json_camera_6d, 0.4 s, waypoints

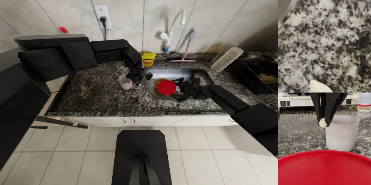R 201 -26 476, -98 -16 9, 18 -85 49, 97. L -6 -56 502, 17 64 75, -57 68 -45, 12. Base. Camera 520, 0 -50 -87
{"right": {"position": [0.201, -0.026, 0.476], "rotation": [0.002, -0.499, -0.867, 0.180, -0.852, 0.491], "gripper": 0.097}, "left": {"position": [-0.006, -0.056, 0.502], "rotation": [0.802, 0.356, -0.479, -0.573, 0.684, -0.451], "gripper": 0.012}, "base": [0.000, 0.000, 0.000]}

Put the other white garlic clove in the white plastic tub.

{"right": {"position": [0.201, -0.026, 0.476], "rotation": [0.003, -0.499, -0.866, 0.182, -0.852, 0.492], "gripper": 0.094}, "left": {"position": [-0.064, -0.111, 0.489], "rotation": [0.928, 0.220, -0.302, -0.360, 0.743, -0.565], "gripper": 0.007}, "base": [0.000, 0.000, -0.001]}
